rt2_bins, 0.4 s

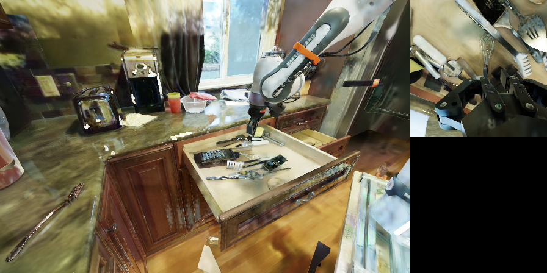R 511 -17 -24, 9 -1 -100, -18 98 -3, 30. Camera 205 602 336, 62 -62 -48, -72 -70 -3

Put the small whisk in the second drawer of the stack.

0 135 126 89 127 129 126 169
